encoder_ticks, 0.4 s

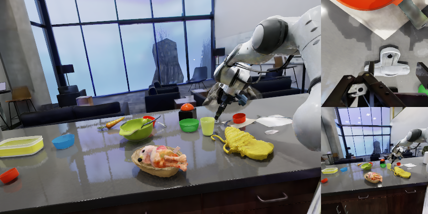R joints -49 41 8 -86 29 136 -83, 605 -467 42, 42 16 -89, -33 94 1, 63. Camera 27 492 425, 73 -64 -25, -67 -73 -11
1487,2513,2134,1067,2375,3592,1102,63

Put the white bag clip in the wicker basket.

1497,2557,2136,1106,2372,3604,1105,62
